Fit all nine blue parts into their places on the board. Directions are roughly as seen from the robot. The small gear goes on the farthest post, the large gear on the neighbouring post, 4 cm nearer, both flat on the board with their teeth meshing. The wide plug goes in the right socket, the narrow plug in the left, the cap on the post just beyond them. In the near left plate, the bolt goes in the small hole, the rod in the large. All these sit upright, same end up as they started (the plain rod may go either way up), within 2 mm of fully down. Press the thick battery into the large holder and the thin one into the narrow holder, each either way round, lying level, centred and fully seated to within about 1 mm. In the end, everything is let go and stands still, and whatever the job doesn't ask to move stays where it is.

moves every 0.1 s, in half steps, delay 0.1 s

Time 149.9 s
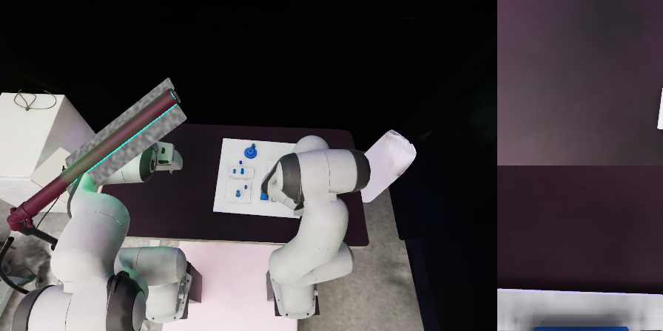C562 R561805368500600501496501400058e550654326 L426737366501600500600499503078e431650251

R500500500500500500460
R500500500500500500460
R500500500500500500460
R500500500500500500460
R500500500500500500460
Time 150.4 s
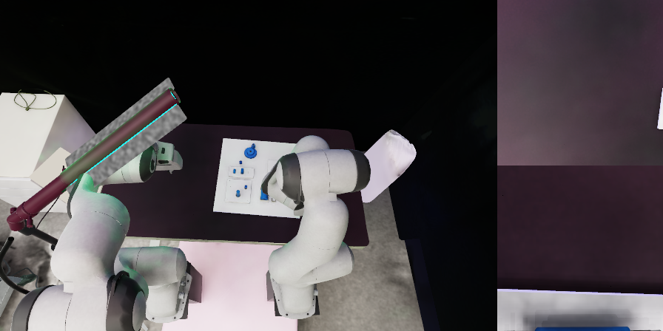C562 R561805368500600501496501400048e550654325 L426737366501600500600499503078e431650251

hold
R500474500
R500446500
R451436501
R407448502498504500490
R380480509499506496490
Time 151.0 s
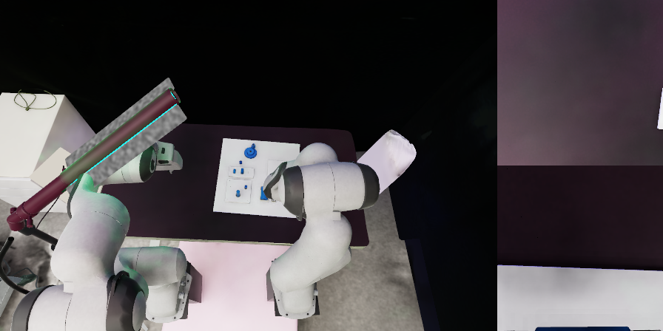C562 R556795369499600501496501400048e550649314 L426737366501600500600499503078e431650251

R382496511500506498490
R424520509
R460536506
R495528505
R499508504
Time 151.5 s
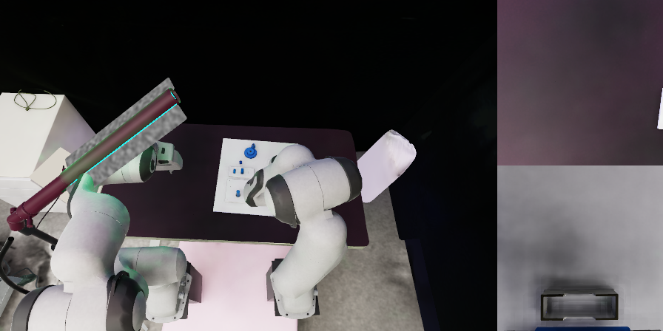C562 R536797370500600500493500400048e542650314 L426737366501600500600499503078e431650251

R498494500
hold
hold
hold
hold
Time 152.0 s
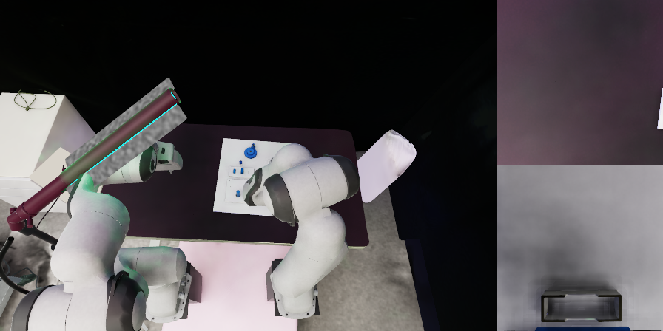C562 R535798371500600500493500400048e541650315 L426737366501600500600499503078e431650251

R504504501
R508508500
R510512500
R509512502
R504512501
R502512502
R500512500
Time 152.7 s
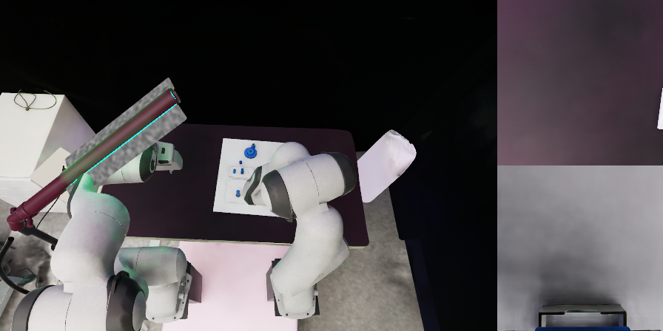C562 R537800370500600500493500400048e540652318 L426737366501600500600499503078e431650251

R500510502
R500508502
R500506502
R500504502
R500504502
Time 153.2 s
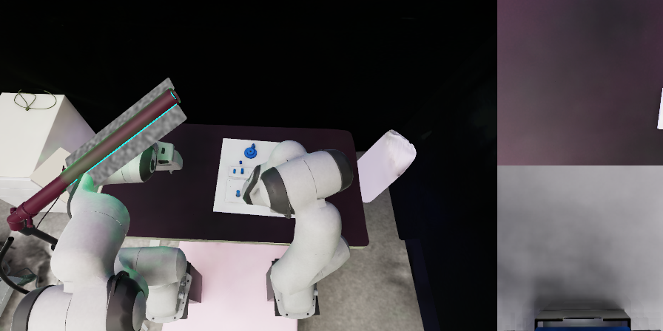C562 R537802371500600500493500400048e539653321 L426737366501600500600499503078e431650251

R500508502
R500512502
R500512502
R500506502
R500504500
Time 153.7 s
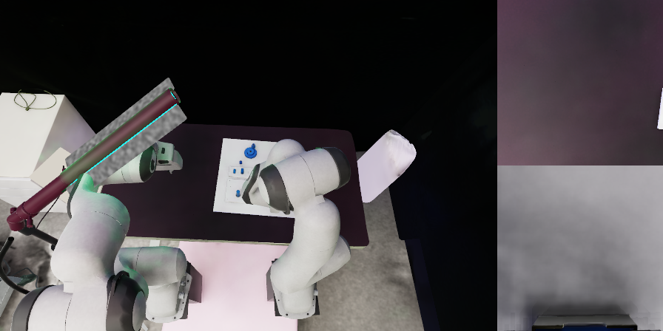C562 R537804371500600500493500400048e539654323 L426737366501600500600499503078e431650251

R500504500
hold
hold
R500500500
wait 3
R500500500500500500514
